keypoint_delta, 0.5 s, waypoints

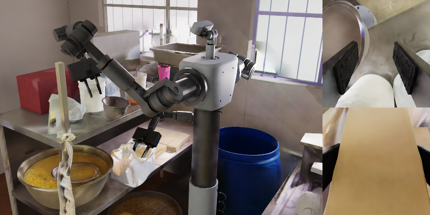R -144 962 1794, -42 63 -65, -84 1 55, 75. L -324 503 1582, 28 95 -11, -84 19 -51, 41. Camera 1102, 0 34 94, 100 0 0

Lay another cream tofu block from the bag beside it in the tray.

R505440515480457480487454475 L501504497505499504497500499
